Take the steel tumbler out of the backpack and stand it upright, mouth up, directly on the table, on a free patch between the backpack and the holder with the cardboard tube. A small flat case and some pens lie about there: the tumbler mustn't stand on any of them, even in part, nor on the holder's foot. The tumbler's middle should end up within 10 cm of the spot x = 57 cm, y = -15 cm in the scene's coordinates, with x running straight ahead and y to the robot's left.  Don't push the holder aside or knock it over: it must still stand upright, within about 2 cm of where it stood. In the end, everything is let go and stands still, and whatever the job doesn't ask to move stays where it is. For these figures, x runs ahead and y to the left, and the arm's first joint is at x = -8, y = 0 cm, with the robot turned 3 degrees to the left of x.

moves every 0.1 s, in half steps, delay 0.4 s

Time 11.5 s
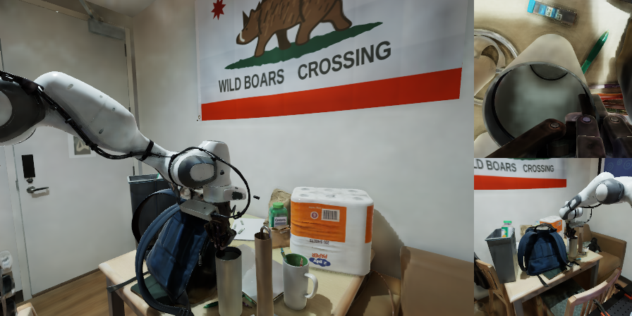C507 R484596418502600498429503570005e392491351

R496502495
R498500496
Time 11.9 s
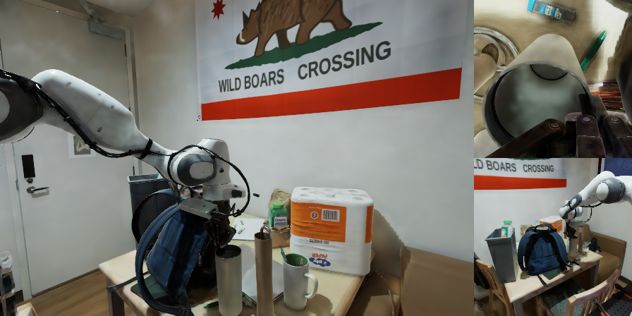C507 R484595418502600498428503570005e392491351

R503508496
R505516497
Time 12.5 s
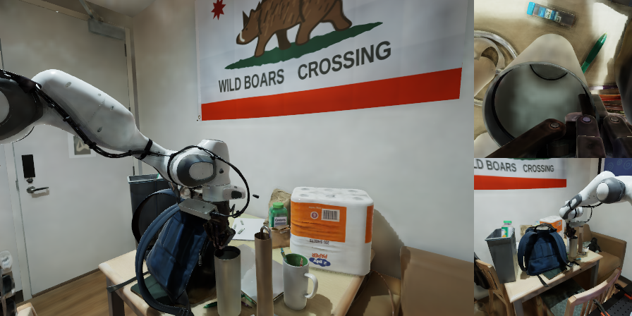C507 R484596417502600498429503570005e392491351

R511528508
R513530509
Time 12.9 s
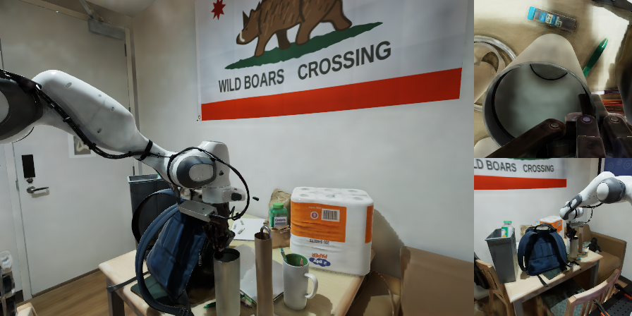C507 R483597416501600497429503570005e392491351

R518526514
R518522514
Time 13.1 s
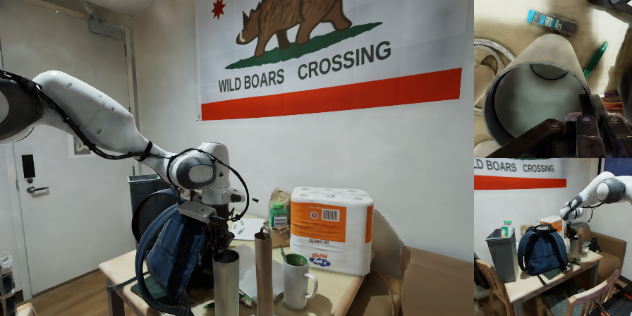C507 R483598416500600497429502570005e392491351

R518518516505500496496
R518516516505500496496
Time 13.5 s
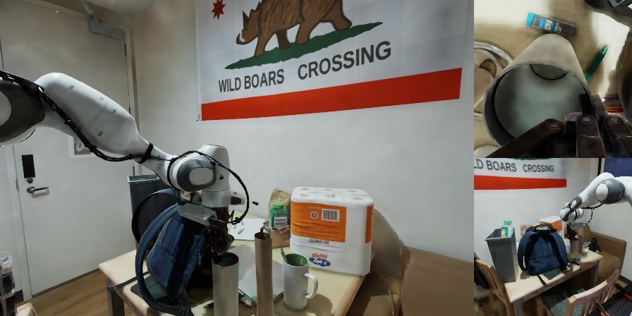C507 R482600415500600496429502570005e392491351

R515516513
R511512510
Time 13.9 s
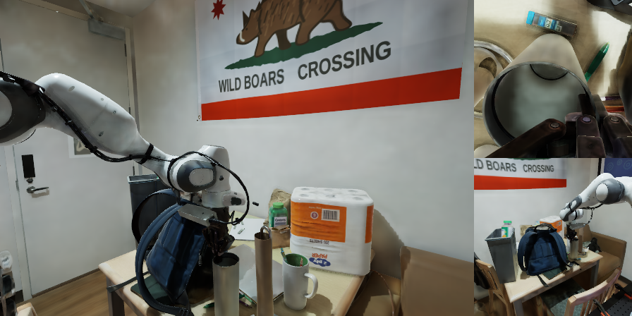C507 R483600416500600497429503570004e393492351

R507506506502500499534
R504506505500500500532
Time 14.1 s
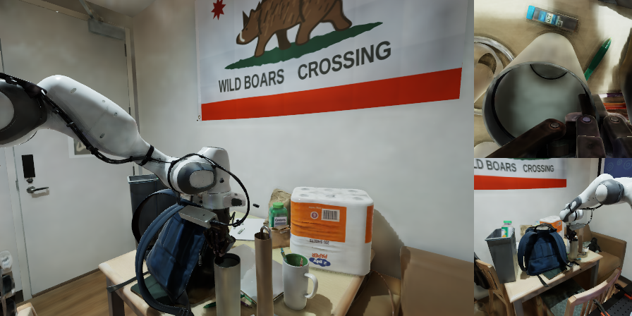C507 R484601416501600497429503570005e393492351

R499504503499500503523
R496500502499500503514
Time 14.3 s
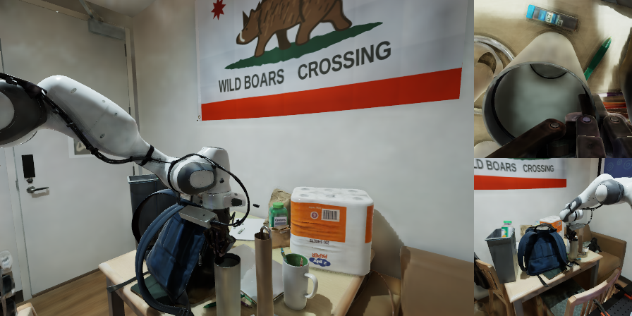C507 R484601417502600498429503570005e393492351

R496498500499500503505
R493496499
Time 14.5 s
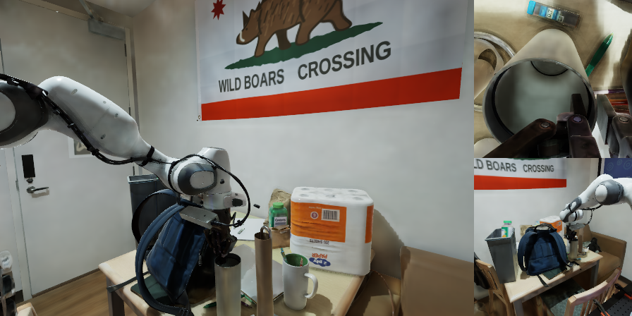C507 R485602417502600498429503570020e393493352

R492496497
R492496497
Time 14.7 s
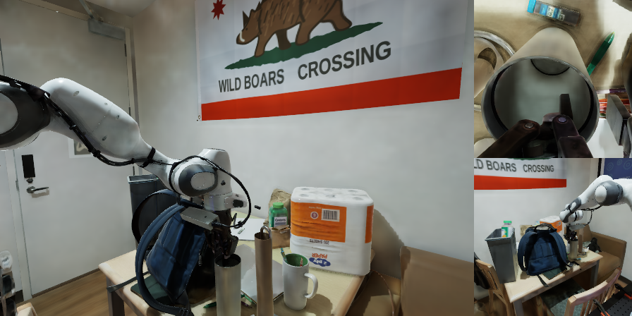C507 R485602417503600498429503570036e394493352

R491496495
R492498497
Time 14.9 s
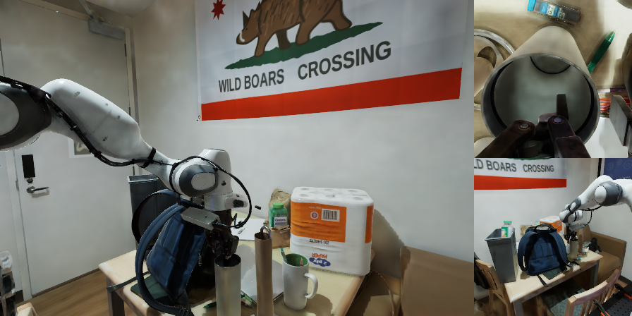C507 R485602418503600498429503570038e394494352

R495498498
R496498497
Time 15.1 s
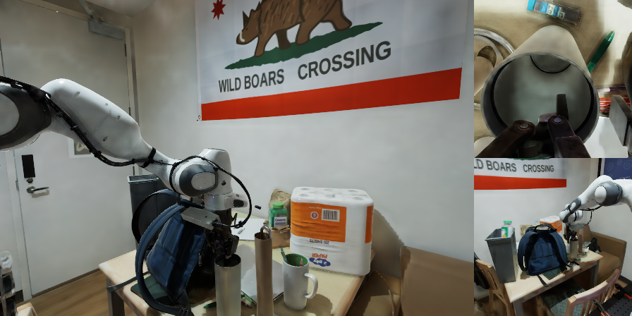C507 R485602418503600498429503570038e394494352

R497474499
R497452499
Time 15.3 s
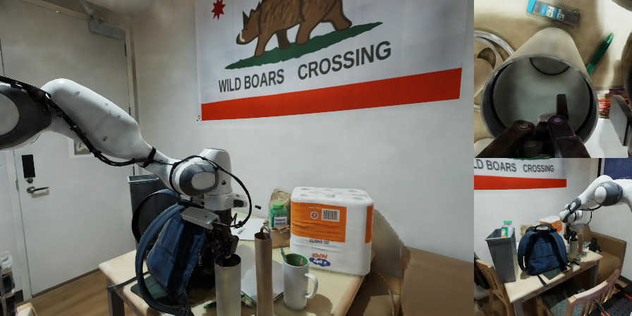C507 R485602418502600498429503570038e394494352

R499414498
R496384497
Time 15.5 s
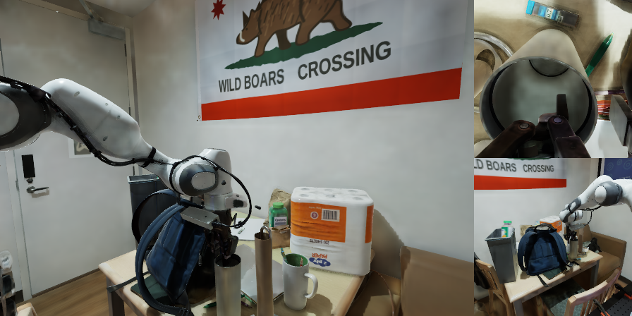C507 R485602417501600498429503570038e394494352

R496370497502500499516
R496366495501500497516
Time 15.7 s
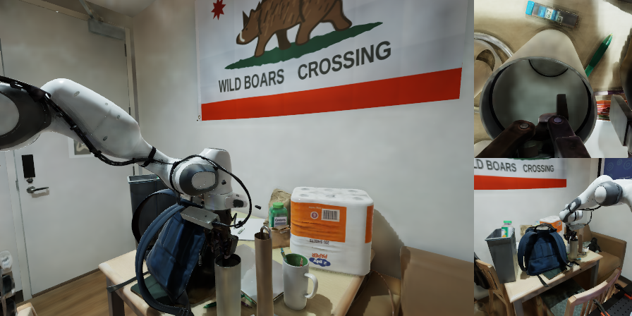C507 R485602417501600498429502570038e394494352

R497392493499500498523
R497416493499500498514
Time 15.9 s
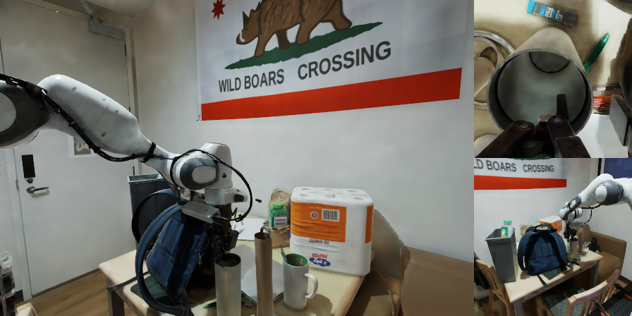C507 R485596418501600498429502570038e393492351

R499456494497500499507
R500482496
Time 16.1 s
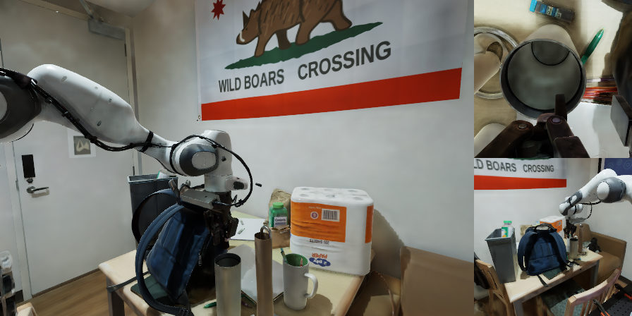C507 R485586418501600498429502570045e391489350

R502500495
R502504495
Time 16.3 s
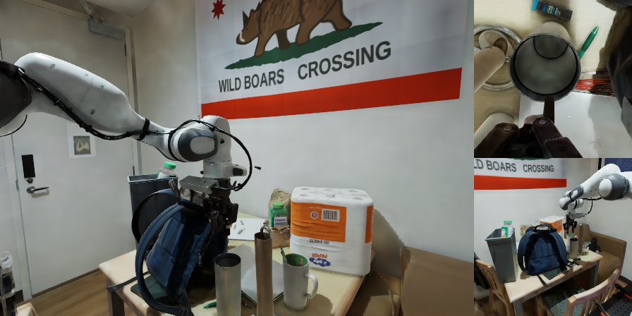C507 R485577418501600499429502570060e390487348

R503504496
R503504496
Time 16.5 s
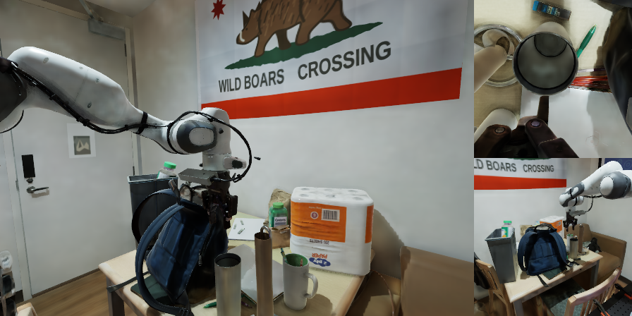C507 R484573418501600499429502570063e389486348

R503504496
R503504496
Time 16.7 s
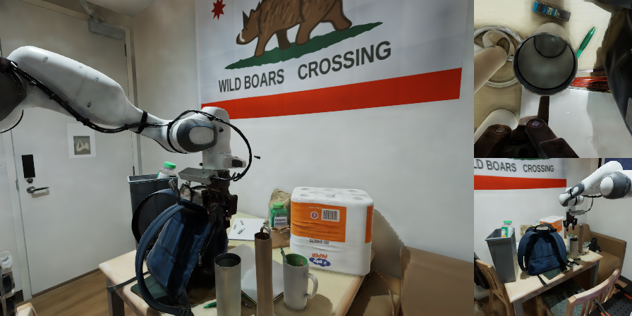C507 R484573418501600499429501570063e389486348

R503504496
R503504496
R503504496
R503502496
R503502496
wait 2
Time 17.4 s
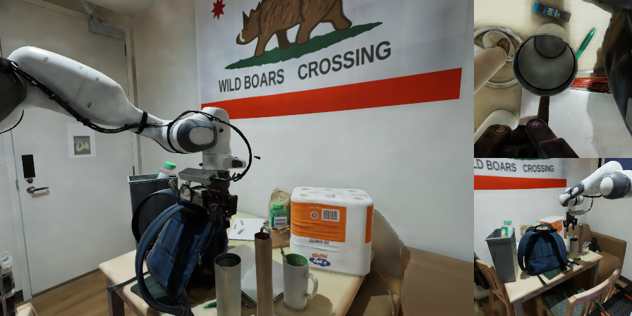C507 R484573418501600498429502570063e389486348

hold
hold
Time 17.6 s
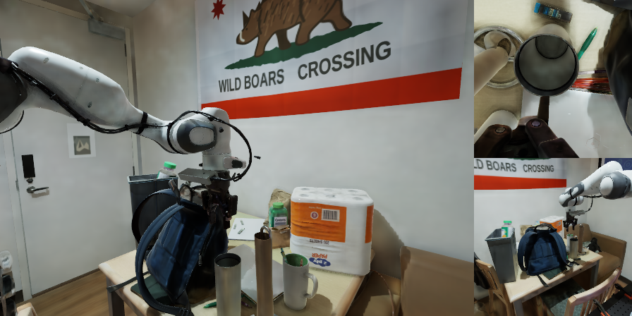C507 R484573417501600498428502570063e389486348

hold
hold
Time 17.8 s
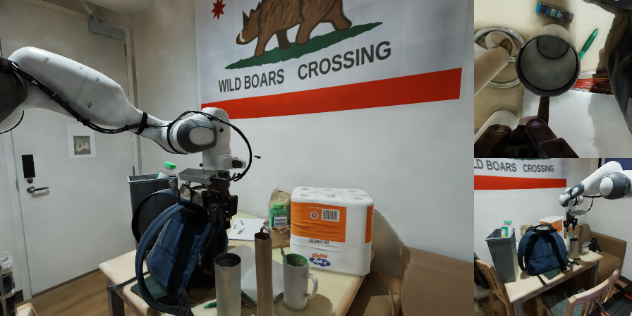C507 R484573417501600497428503570063e389486348

hold
hold
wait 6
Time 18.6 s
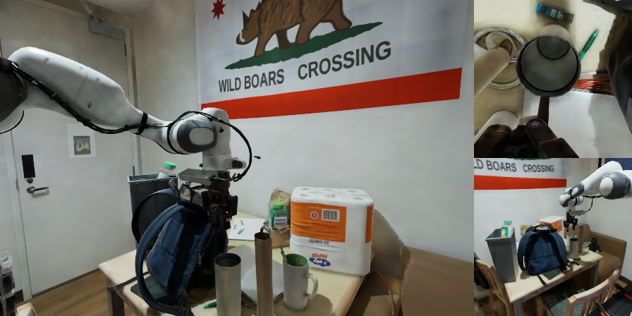C507 R484573417501600497428503570063e389486348

hold
hold
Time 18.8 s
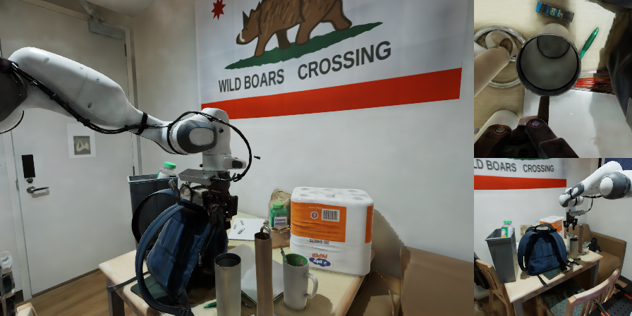C507 R485573417502600498429503570063e389486348

done
